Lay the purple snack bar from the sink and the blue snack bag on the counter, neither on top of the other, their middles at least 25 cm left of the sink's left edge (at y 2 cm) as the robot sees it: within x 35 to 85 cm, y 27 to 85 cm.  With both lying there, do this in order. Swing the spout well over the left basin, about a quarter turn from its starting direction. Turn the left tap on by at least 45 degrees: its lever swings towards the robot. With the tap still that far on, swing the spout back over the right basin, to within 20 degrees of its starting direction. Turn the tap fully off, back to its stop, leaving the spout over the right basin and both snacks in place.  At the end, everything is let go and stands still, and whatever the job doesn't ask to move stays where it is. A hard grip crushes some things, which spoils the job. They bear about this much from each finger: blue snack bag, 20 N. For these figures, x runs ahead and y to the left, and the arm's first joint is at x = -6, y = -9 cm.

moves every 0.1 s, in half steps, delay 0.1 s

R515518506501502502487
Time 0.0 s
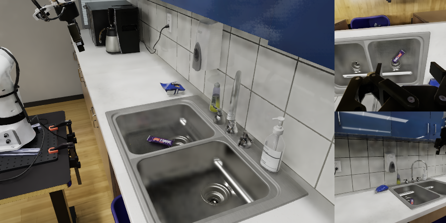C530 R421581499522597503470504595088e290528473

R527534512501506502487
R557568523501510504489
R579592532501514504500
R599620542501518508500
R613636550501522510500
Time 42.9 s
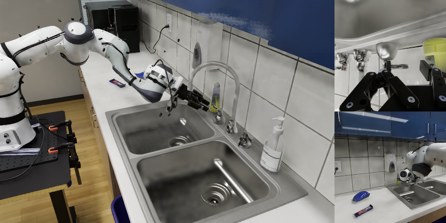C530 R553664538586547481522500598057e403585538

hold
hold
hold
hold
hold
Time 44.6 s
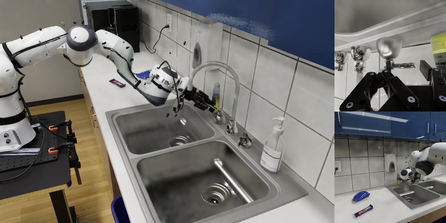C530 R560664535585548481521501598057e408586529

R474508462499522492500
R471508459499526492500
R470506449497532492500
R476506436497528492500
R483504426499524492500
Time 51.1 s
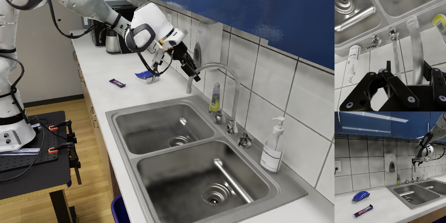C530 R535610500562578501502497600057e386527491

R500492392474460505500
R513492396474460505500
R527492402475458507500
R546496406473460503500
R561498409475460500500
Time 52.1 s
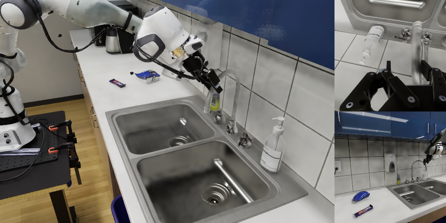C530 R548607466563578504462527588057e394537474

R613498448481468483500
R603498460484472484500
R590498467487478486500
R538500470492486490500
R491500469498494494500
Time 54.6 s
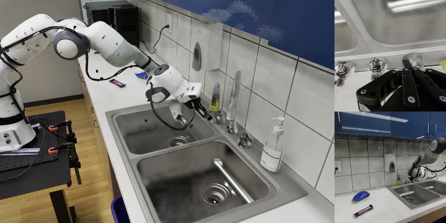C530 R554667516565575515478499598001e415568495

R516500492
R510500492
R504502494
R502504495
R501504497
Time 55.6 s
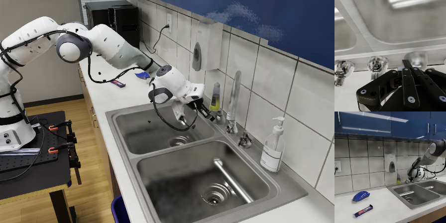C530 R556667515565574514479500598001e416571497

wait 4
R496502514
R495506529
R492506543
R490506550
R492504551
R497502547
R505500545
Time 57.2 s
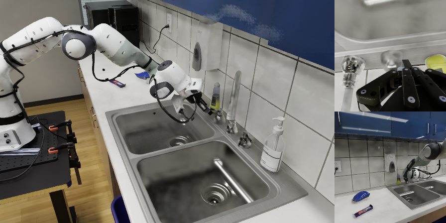C530 R556668531564575514479500598001e415574507

R549502525
R551500520
R542500511
R531498504
R525492504500500494500
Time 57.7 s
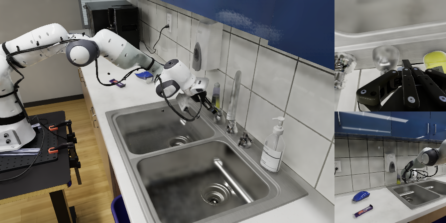C530 R562670535563576514479499598001e416583510

R520486504500500494500
R494478494500500494500
R469468485500500494500
R433446471500500494540
R394424458501500496540
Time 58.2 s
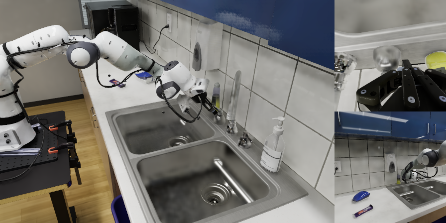C530 R562669534566574513480500598003e415580509

R372396454501498502540
R355374455499496504540
R353372462498494507540
R353380466496494508540
R368412474496494508540
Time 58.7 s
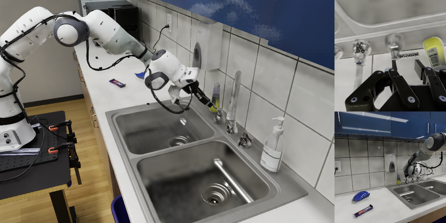C530 R549648526568572513482499598048e409557505

R385440481496494506540
R411472487496494506531
R432492492497494503522
R447500495497494503513
R458502495496494501500
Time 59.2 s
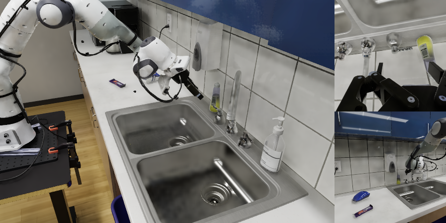C530 R539640524566574514481499598088e401543502

R465500495498494501500
R467498497
R469500496
R473504497
R480510498
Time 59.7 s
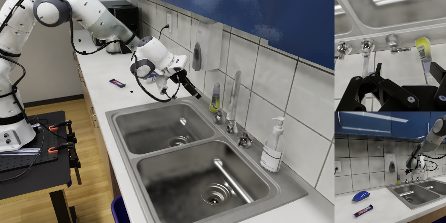C530 R537639524566574515479499598088e400541501

R487510500
R496508501
R502504499
R506502498
R506500500
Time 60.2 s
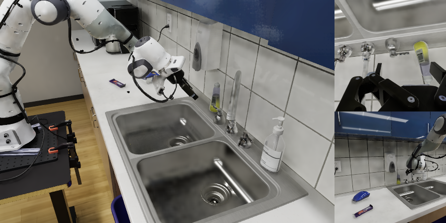C530 R534640524565575515479499598088e399540500

R506500500
R506500500
R507500502
R507500502
R507500502
R507500502
R504502501
R504504501
R504504501
R504504501
R503504501
R503504501
hold
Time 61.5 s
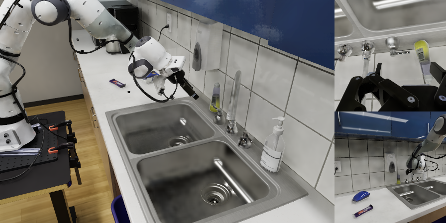C530 R535640524565574515479499598088e399540500

hold
hold
hold
hold
hold
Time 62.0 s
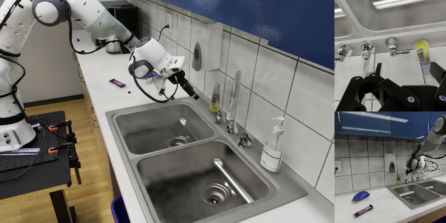C530 R535640524565574515479499598088e399540500

hold
hold
hold
hold
hold
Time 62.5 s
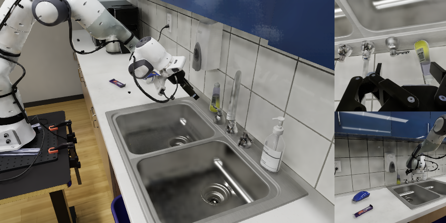C530 R535640524565574515479499598088e399540500

hold
hold
hold
hold
hold
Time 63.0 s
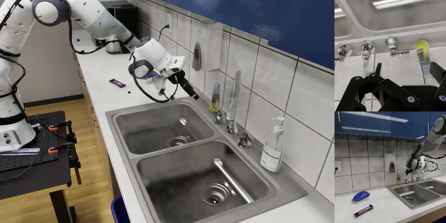C530 R535640524565574515479499598088e399540500

done
